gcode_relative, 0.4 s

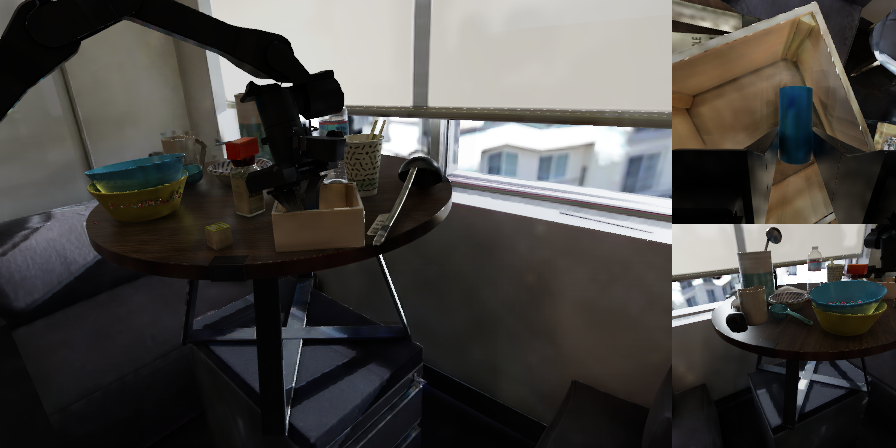R 425 -229 34, -5 -31 -95, -96 -23 13, 24. Camera -6 -608 253, 74 56 -38, 59 -81 -5

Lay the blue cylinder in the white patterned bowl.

G91 G1 X8.4 Y8.2 Z52.5 A0.0 B-0.1 C-0.1 S0.0
